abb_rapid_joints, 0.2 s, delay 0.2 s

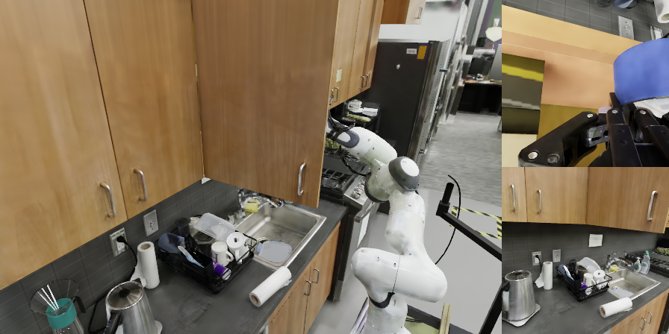R joints 98 -65 -60 -85 -57 110 -7, 679 -145 643, 69 31 -66, -39 92 2, 8. Camera -61 814 1038, 54 -73 -42, -81 -59 0
MoveAbsJ [97.8,-65.2,-60.1,-84.6,-57.5,109.7,-6.8], vmax, fine, tool0;
g_MoveTo 7.8;

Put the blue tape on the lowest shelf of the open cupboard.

MoveAbsJ [98.4,-63.2,-60.2,-83.9,-56.0,108.9,-7.1], vmax, fine, tool0;
g_MoveTo 0.1;
